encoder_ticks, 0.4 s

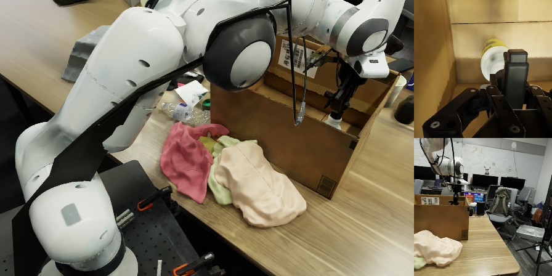R joints 2 41 3 -78 -2 116 76, 720 55 220, -4 2 -100, 95 32 -3, 30. Camera 41 -386 845, 35 61 -71, 87 -50 0
2070,2512,2080,1161,2029,3372,2909,30

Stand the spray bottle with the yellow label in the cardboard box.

2075,2503,2069,1135,2015,3417,2919,0
